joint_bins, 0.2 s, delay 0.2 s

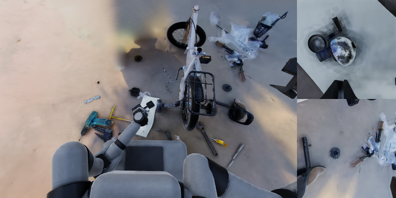R joints 41 79 92 -105 22 12 -83, 380 -531 532, 69 11 -71, 67 -44 59, 89. L joints 11 10 -39 -109 -69 70 -63, 387 26 59, 20 -12 -97, -82 -57 -10, 6. Camera 89 -34 933, 43 1 -90, 0 -100 -1

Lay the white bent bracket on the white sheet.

128 128 128 128 128 128 128 253 132 122 130 136 129 123 136 0
